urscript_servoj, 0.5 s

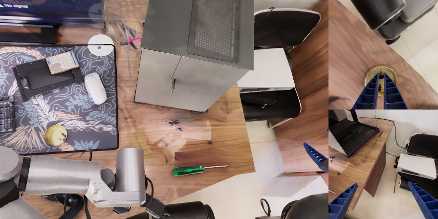R joints 48 -36 -48 -124 74 -57 35, 237 -421 203, 76 29 -58, 34 -94 -2, 102. L joints -62 62 -94 -135 -120 -70 -58, 128 174 21, -21 1 -98, -82 55 18, 9. Camera 169 191 866, 28 -19 -94, -11 -98 16
servoj([0.8324, -0.6290, -0.8335, -2.1616, 1.2924, -1.0019, 0.6100]) # right
rq_move(0) # right
servoj([-1.0792, 1.0896, -1.6420, -2.3572, -2.0874, -1.2219, -1.0161]) # left
rq_move(232) # left

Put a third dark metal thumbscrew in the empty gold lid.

servoj([-1.0828, 1.0827, -1.6440, -2.3517, -2.0871, -1.2232, -1.0160]) # left
rq_move(195) # left
